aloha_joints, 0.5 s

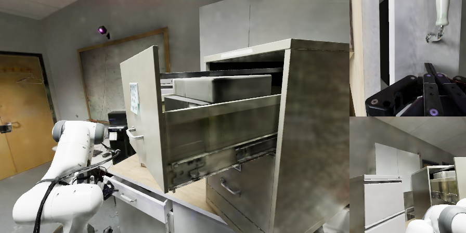R joints 41 48 18 -117 -104 109 62, 451 376 -76, 85 -25 -46, -47 1 -88, 0. Camera -179 -588 690, 80 55 -23, 55 -83 -5
[0.718, 0.845, 0.307, -2.040, -1.814, 1.906, 1.080, 0.00]

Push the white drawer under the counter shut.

[0.647, 0.892, 0.246, -1.901, -1.913, 2.027, 0.994, 0.00]
